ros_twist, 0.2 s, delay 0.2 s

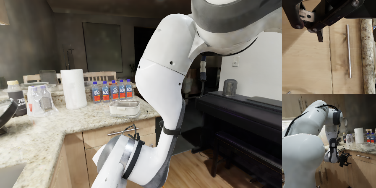R 634 209 -70, 85 -44 -28, 27 -9 96, 88. Camera 102 377 331, 87 -43 -24, -44 -90 -2

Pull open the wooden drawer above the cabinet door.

twist: {linear: {x: 0.018, y: 0.018, z: -0.014}, angular: {x: -0.08, y: -0.04, z: 0.05}}
gripper: {position: 0.088}
